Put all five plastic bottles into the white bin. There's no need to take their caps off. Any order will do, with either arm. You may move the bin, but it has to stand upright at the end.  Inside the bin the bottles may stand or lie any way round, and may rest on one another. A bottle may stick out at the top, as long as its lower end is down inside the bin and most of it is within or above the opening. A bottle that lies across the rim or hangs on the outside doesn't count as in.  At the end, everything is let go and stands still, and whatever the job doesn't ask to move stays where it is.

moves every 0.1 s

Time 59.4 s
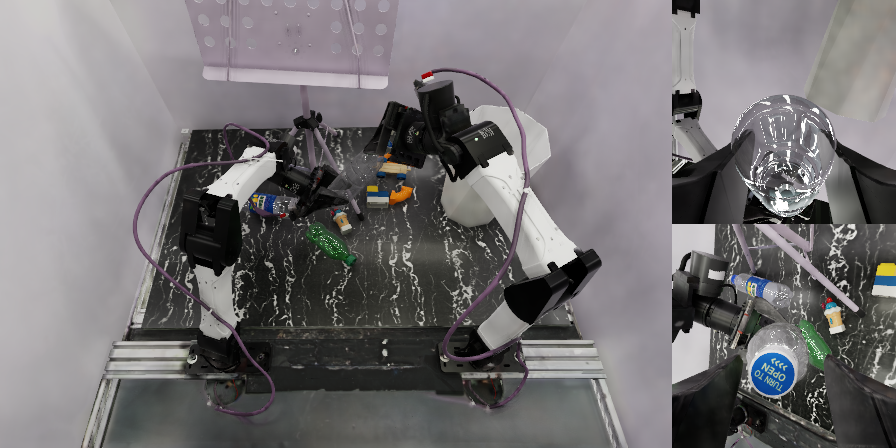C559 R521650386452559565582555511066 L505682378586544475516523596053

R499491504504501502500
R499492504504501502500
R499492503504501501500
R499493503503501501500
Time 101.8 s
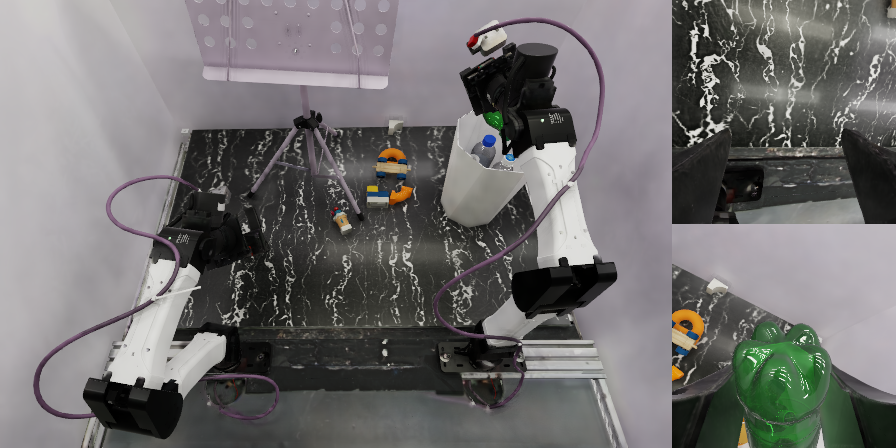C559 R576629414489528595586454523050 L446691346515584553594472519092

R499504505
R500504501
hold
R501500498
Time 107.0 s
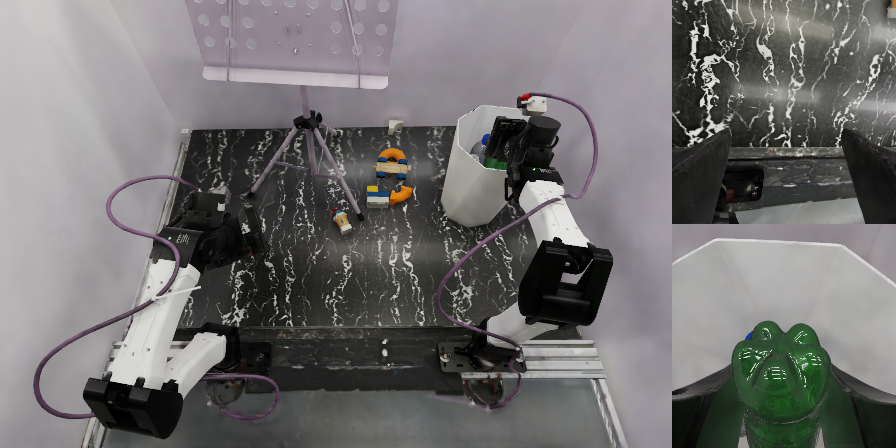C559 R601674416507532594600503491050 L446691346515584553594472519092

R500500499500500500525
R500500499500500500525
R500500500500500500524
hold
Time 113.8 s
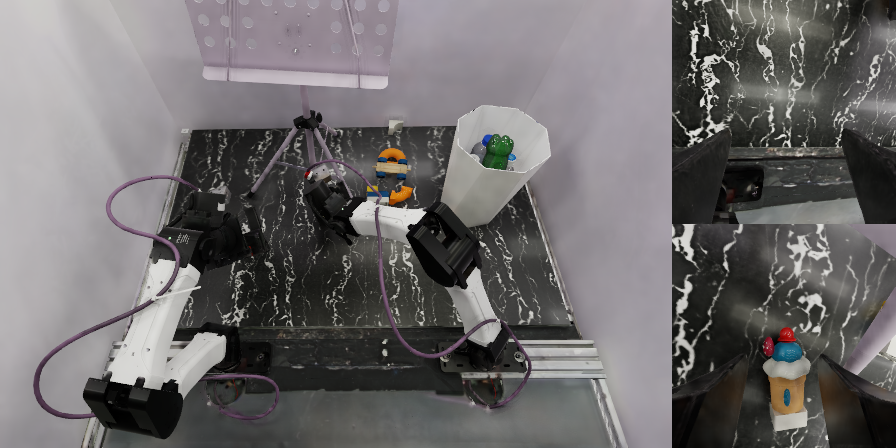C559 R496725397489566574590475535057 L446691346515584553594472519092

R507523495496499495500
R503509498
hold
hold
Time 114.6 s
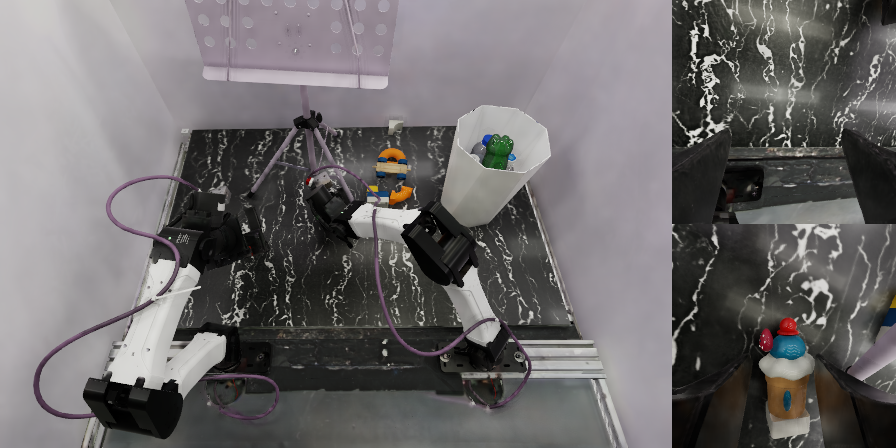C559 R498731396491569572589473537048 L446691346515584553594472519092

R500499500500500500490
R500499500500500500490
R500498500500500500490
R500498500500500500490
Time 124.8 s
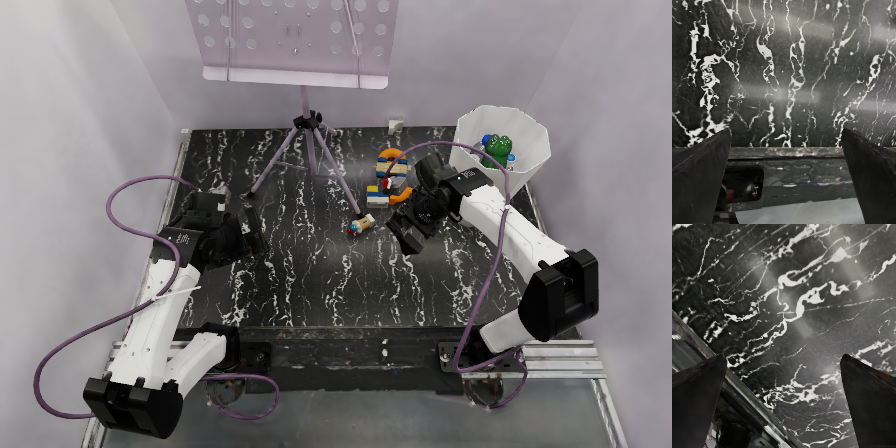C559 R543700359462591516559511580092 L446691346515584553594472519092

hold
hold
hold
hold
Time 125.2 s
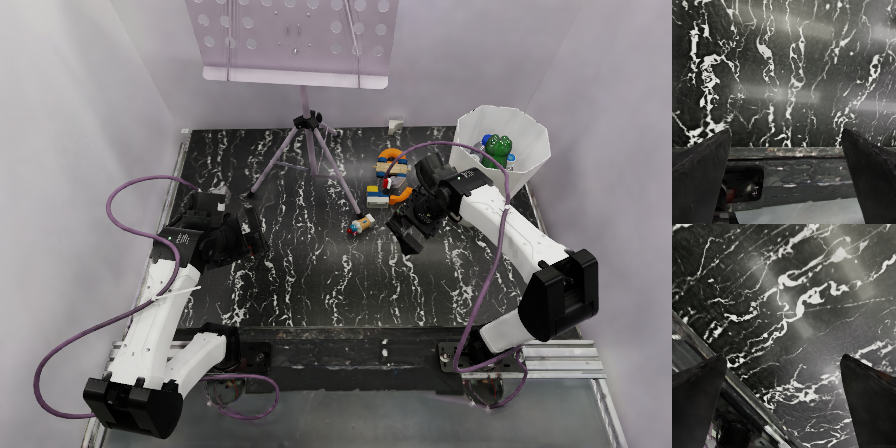C559 R543700359462591516559511580092 L446691346515584553594472519092

hold
hold
hold
hold
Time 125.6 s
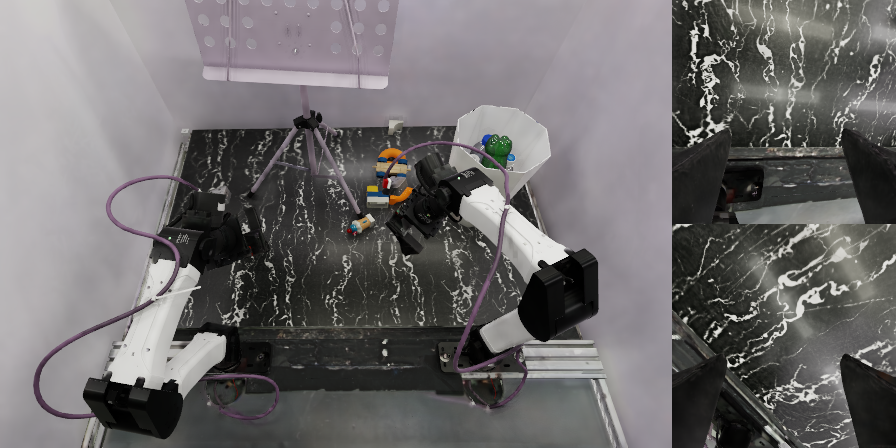C559 R543700359462591516559511580092 L446691346515584553594472519092

done
